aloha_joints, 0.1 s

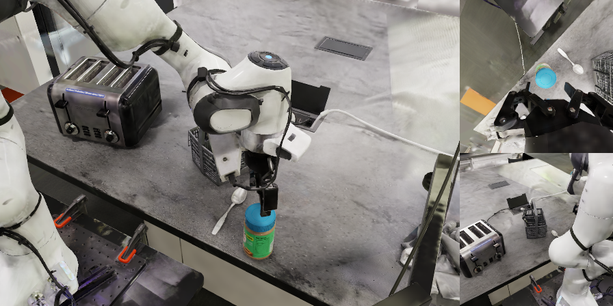R joints -38 0 -12 -140 -1 141 -1, 313 -369 184, -1 -1 -100, 76 65 -1, 87. Camera -271 -612 870, 66 36 -66, 48 -88 0
[-0.660, 0.003, -0.204, -2.442, -0.020, 2.459, -0.011, 0.99]

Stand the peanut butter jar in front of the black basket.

[-0.676, 0.021, -0.190, -2.426, 0.002, 2.462, -0.020, 1.00]
